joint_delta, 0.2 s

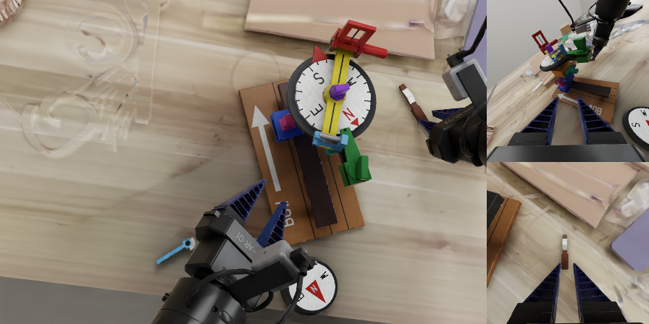R joints -29 -48 49 -107 -35 56 -69, 372 -140 18, 40 29 -87, 59 -81 0, 27. L joints -17 61 -101 -129 -77 70 9, 214 106 124, 83 -45 -35, -56 -73 -40, 41. Camera 126 220 847, 17 -10 -98, 9 -99 12

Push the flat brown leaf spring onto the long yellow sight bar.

R497507504508501497496473 L500500500500500500500499
